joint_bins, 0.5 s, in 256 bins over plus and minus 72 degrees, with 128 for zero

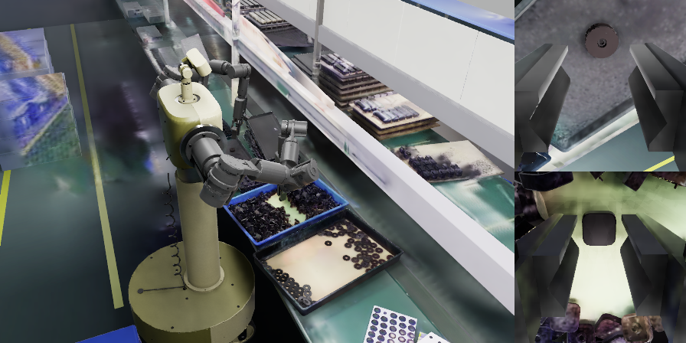R joints -32 102 34 -65 42 107 62, 371 -42 28, 0 1 -100, -4 -100 -1, 23. L joints -144 -44 155 -119 -76 103 -30, 317 407 105, -17 0 -98, -60 -79 10, 32. Camera -334 -1516 1267, 31 77 -56, 93 -37 0

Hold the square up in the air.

127 128 127 129 127 126 128 81 128 128 128 128 128 128 128 108
